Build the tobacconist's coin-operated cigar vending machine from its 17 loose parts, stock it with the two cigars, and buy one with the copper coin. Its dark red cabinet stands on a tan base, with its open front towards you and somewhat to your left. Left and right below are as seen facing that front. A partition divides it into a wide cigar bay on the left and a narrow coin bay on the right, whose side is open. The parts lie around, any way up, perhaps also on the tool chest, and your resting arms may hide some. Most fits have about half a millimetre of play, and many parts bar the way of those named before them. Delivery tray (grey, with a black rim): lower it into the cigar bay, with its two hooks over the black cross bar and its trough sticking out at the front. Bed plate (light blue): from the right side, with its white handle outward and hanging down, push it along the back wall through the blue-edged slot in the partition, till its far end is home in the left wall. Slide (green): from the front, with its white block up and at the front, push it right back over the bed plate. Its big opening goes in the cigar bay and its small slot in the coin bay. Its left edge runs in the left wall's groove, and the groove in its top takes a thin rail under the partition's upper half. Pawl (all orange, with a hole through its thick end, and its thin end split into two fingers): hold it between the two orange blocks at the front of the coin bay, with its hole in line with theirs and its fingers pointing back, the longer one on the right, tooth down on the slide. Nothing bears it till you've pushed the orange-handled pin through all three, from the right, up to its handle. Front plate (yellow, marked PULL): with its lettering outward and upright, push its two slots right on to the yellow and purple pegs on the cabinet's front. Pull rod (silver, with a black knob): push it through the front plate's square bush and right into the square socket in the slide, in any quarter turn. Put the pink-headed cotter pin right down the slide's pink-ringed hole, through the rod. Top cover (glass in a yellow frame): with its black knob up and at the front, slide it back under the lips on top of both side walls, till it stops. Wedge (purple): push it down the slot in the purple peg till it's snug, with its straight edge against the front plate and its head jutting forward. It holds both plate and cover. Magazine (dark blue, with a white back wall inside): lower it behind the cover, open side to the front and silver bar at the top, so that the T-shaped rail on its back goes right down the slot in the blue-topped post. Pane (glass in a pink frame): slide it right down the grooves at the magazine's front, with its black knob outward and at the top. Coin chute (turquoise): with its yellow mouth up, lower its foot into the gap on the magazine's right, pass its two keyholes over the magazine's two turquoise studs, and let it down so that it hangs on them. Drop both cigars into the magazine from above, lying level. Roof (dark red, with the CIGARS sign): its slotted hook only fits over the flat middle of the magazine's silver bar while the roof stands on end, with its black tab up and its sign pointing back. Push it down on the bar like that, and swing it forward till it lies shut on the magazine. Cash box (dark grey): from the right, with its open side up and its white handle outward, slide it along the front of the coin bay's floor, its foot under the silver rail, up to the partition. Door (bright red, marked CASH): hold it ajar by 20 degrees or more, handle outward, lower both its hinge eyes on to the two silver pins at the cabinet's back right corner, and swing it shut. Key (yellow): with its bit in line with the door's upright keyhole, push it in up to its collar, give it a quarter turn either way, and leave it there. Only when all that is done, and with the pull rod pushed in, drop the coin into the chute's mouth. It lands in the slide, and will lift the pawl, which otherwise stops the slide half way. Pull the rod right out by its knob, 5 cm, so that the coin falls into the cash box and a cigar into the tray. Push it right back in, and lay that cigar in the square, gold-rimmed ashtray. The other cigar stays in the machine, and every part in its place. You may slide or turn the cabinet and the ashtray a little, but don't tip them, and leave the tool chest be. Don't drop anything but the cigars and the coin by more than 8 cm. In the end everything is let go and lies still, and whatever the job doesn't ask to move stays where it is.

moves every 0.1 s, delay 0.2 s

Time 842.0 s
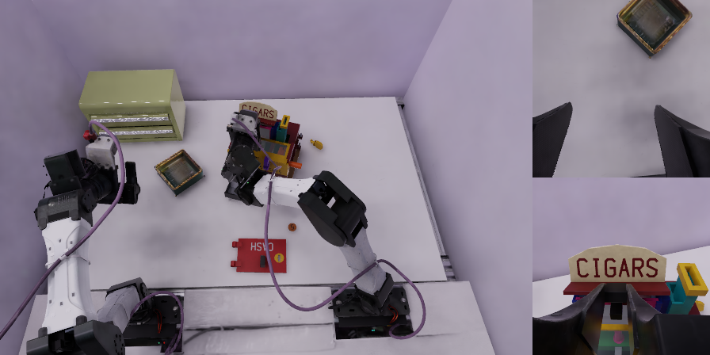C560 R501679404526486596597501474022 L416686355508567574599499490086

R497511493
R497512493
R497513493
R498514494
R498514495
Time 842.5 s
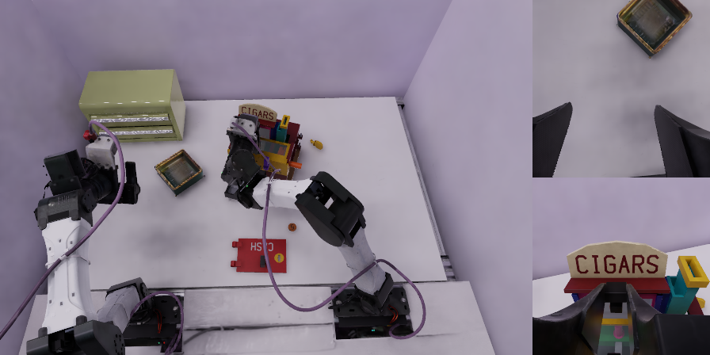C560 R501682403526486596596501474022 L416686355508567574599499490086

R498512496
R499510496
R499509496
R499509496
R499508496
